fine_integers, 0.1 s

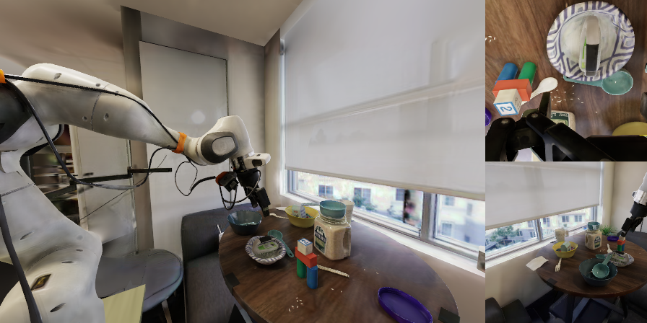R 507 -1 182, 32 -5 -95, 10 99 -2, 88. Camera 216 -457 403, 43 90 -7, 90 -44 -2
50726,-111,18249,1419,28089,-527,8800

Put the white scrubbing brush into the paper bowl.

50346,964,21107,1020,28953,-94,8743
